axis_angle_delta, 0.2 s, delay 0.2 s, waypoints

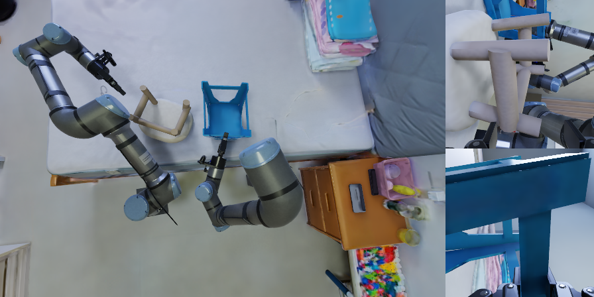R 275 -115 706, 89 -41 18, -18 3 98, 26. L 568 361 717, -77 -61 -18, -12 -15 98, 71. Camera 95 -31 1598, 13 -6 -99, -16 -99 4

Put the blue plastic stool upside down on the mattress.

right position: 0.0 0.0 -0.6; rotation: -0.15 0.49 0.86 0.4; gripper: 0.0
left position: 0.0 0.0 0.0; rotation: -0.60 -0.71 -0.38 0.3; gripper: 7.1
